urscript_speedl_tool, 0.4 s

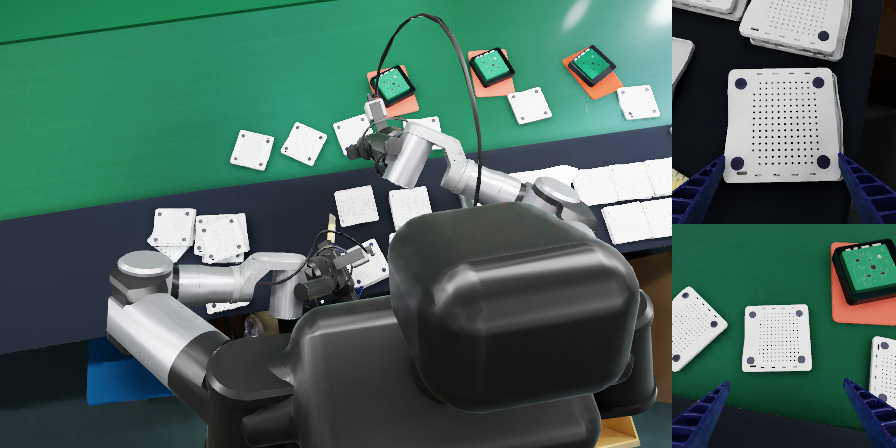R 100 933 464, -21 79 57, 94 1 34, 103. L 52 1005 133, 54 81 23, 42 -2 -91, 101. Camera 1022, 1 97 24, 100 -1 0

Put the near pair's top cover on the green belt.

speedl(in_tool([0.000, -0.002, 0.000, 0.01, 0.00, -0.01]), a=5) # right
rq_move(0) # right
speedl(in_tool([0.017, 0.002, -0.025, 0.00, 0.00, -0.01]), a=5) # left
rq_move(32) # left
